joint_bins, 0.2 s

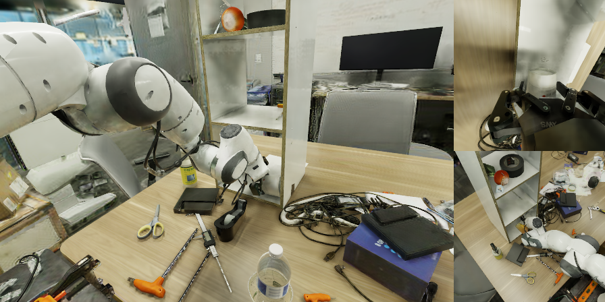R joints 12 77 -12 -69 24 177 72, 827 6 52, 52 -7 -85, 85 15 50, 80. Camera 118 -332 563, 74 54 -41, 56 -83 -7

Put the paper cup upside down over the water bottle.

128 128 128 128 126 128 129 255
